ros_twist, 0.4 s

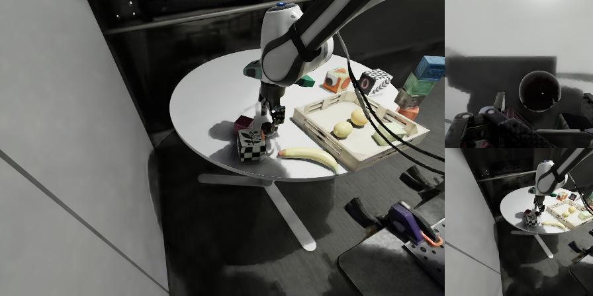R 620 169 55, 0 0 -100, -98 18 0, 86. Camera 141 525 527, 66 -25 -71, -41 -91 -7

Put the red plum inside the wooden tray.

twist: {linear: {x: 0.001, y: 0.000, z: -0.030}, angular: {x: 0.00, y: 0.00, z: 0.00}}
gripper: {position: 0.087}
